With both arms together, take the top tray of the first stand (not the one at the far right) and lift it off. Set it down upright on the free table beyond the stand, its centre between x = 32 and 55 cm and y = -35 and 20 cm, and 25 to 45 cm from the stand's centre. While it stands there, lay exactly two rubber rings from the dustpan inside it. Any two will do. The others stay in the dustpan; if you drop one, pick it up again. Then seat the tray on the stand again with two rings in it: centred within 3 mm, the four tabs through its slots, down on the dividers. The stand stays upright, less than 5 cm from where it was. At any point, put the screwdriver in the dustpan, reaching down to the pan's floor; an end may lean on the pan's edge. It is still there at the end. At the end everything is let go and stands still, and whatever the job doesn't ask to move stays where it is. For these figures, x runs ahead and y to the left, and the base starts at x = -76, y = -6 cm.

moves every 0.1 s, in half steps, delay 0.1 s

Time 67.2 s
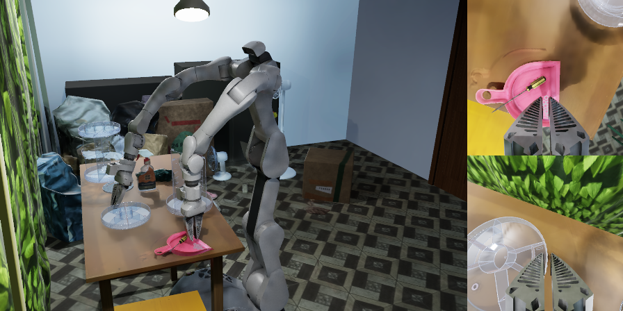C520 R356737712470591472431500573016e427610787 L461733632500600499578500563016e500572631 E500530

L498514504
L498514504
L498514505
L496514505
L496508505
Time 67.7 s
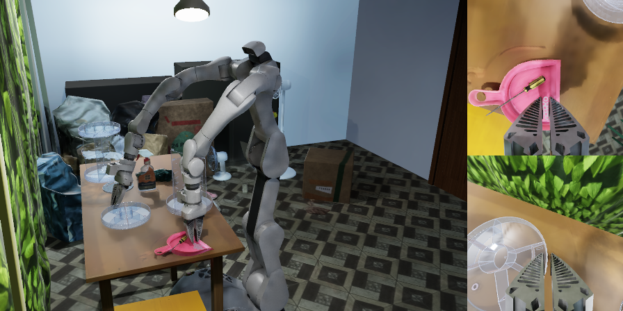C520 R356737712470591472431500573016e427610787 L461736631500600500578500563016e500574632 E500530

L498506505
L496506505
L498508505
L498506505
L496504505
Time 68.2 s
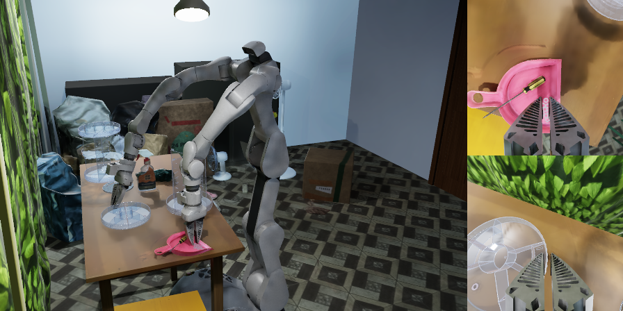C520 R356737712470591472431500573016e427610787 L461738631500600500578500563016e499576632 E500530

L496502505
L496500505
L498500505
L498500505
L498500504
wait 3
L499500502500500500491
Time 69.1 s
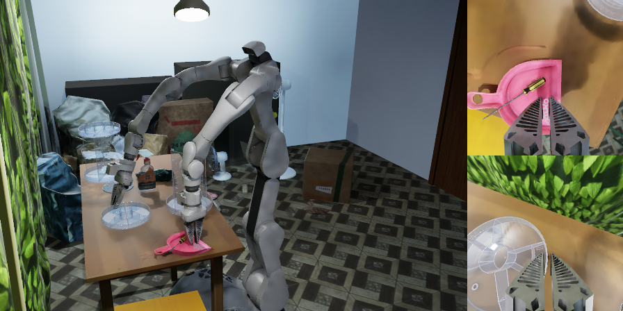C520 R356737712470591472431500573016e427610787 L460738632500600500578500563016e499576632 E500530

L499500502500500500491
hold
hold
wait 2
L501490498
L500480500
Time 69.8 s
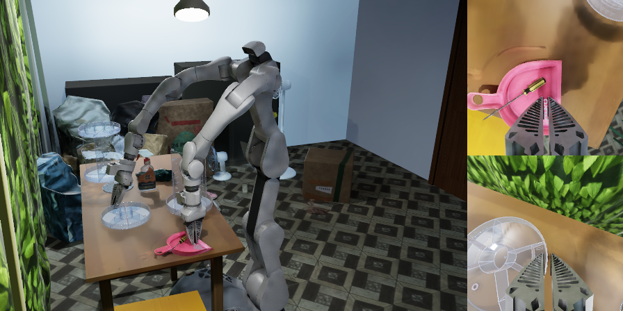C520 R356737712470591472431500573016e427610787 L460738632500600500578500563010e499575632 E500530

L500448496
L503422493
L495442491
L492476492
L501496494
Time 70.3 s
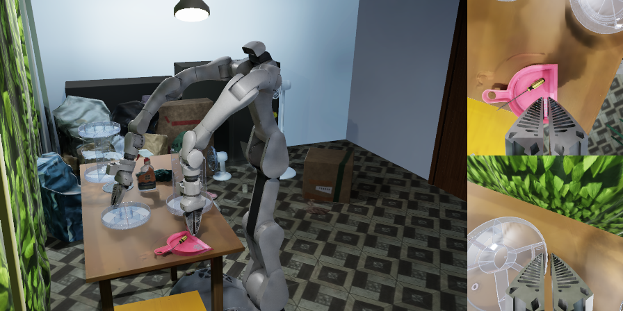C520 R356737712470591472431500573016e427610787 L460727633500600500578500562010e502568631 E500530

L502498495
L502498495
L502498495
L502498495
L502500496
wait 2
L493486506
L483470514
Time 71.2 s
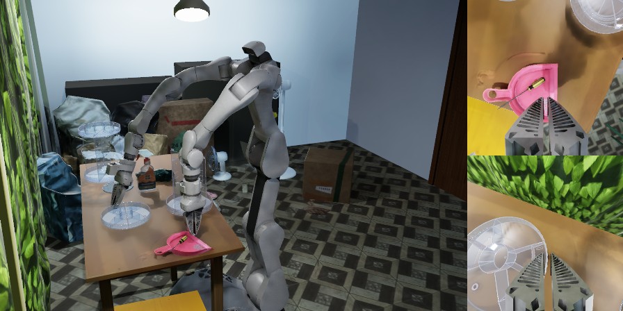C520 R356737712470591472431500573017e427610787 L460727632500600500578500563010e502567631 E500530

L463472534503492503500
L445482550506486507500
L455492543504488506500
L460502541503488503500
L452504549503486503500
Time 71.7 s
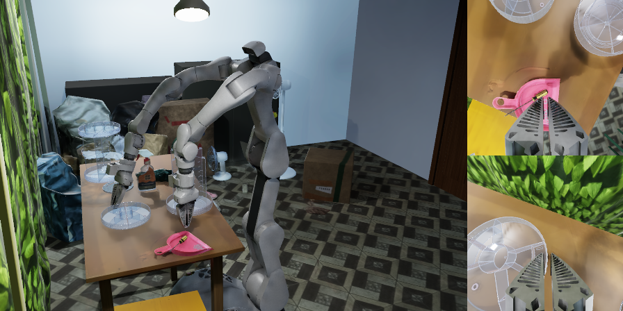C520 R356737712470591472431500573017e427610787 L450721641496600502572501569010e500566632 E500530

L449506552503488503500
L473506532502494501500e489520504
L472506534503492503500e490522502
L464508543503488503500
L451506553503486503500
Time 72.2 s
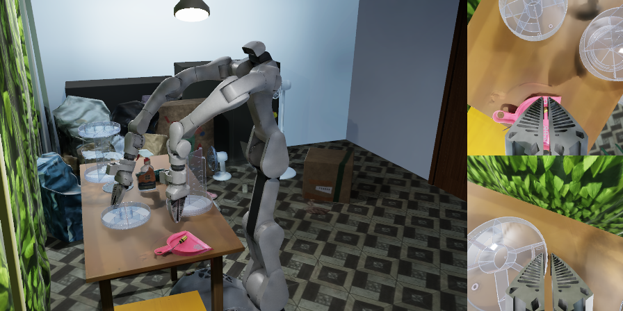C520 R356737712470591472431500573017e427610787 L439721650492600504565502576010e496569635 E500530

L469506535504492502500
L472508534504494502500
L458504547503490503500
L446504557504488506500e477530518
L471506535503492503500e488524508
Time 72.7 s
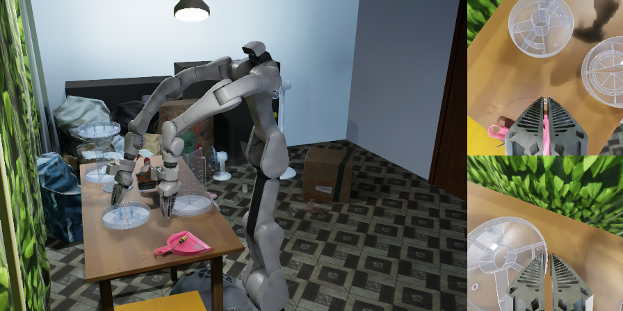C520 R356737712470591472431500573017e427610787 L427721660487599506557503582010e490573639 E500530

L478512534502490501500
L460506546504488502500
L446504557505488504500
L469506535503492503500
L470506537503492503500
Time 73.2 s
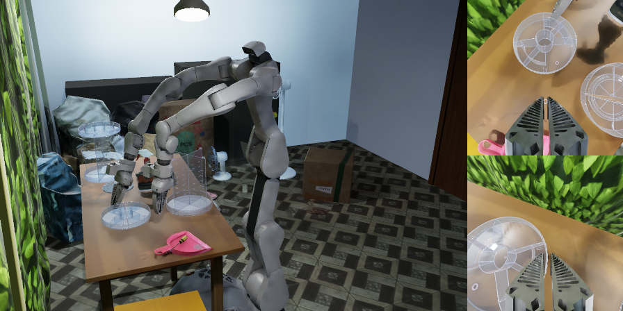C520 R356737712470591472431500573017e427610787 L418721669484598506549502587010e485577644 E500530

L455504548503488503500
L446504559505488504500
L472506540504494502500e488526517
L470506539503492503500e488528517
L463510545503488503500
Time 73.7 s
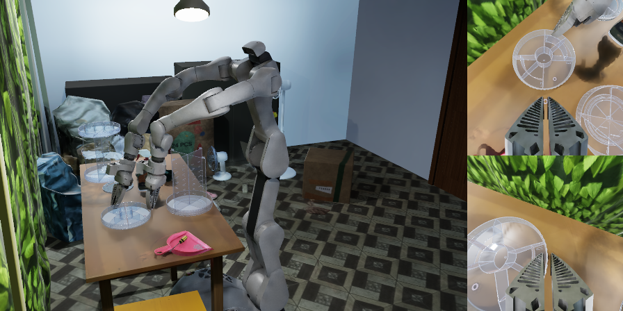C520 R356737712470591472431500573017e427610787 L407721679480598507541502591010e480581650 E500530

L451506557505488504500
L466504542503494503500
L467514540503492503500
L458524547505486504500
L454528554506486507500e483544543
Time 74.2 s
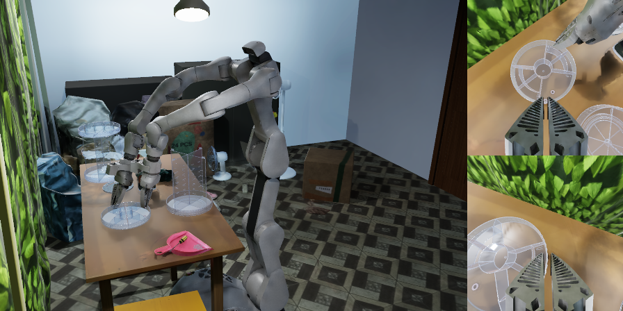C520 R356737712470591472431500573017e427610787 L398723687476597507533502595010e476586657 E500530

L473522541505490504500e491534526
L491532525
L494538515
L493536516
L496530514
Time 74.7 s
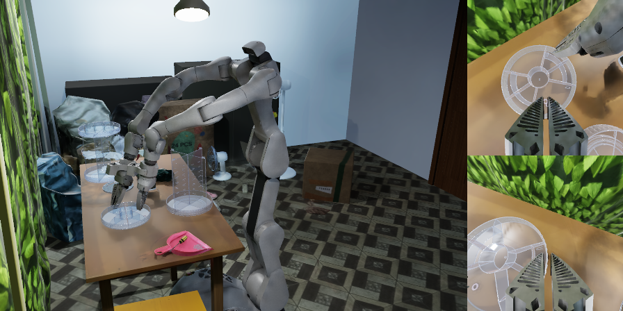C520 R356737712470591472431500573017e427610787 L392729692473596507527500596010e473593664 E500530

L497524512
L498522510
L498518510
L498516510
L498516510
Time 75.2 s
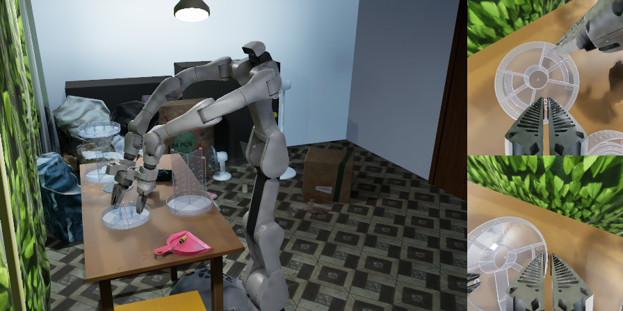C520 R356737712470591472431500573017e427610787 L391734693473596507527500596010e472596668 E500530

L498516510
L498514510
L500510509
L501506507
L499504506
